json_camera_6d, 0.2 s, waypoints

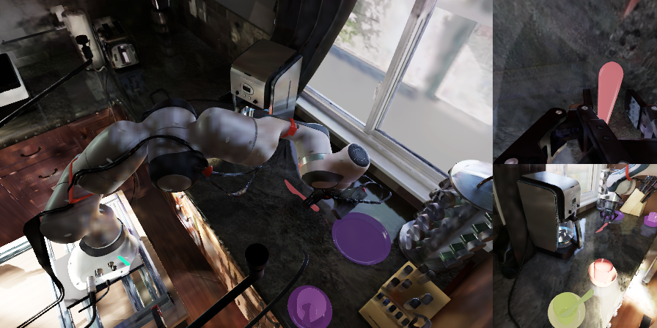R 231 138 1073, -18 47 86, -77 48 -42, 38. Camera 915, 0 -65 -76
{"arm": {"position": [0.231, 0.138, 1.073], "rotation": [0.617, 0.737, -0.277, -0.766, 0.483, -0.424], "gripper": 0.038}}

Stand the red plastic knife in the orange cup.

{"arm": {"position": [0.230, 0.138, 1.072], "rotation": [0.611, 0.740, -0.280, -0.771, 0.478, -0.421], "gripper": 0.000}}
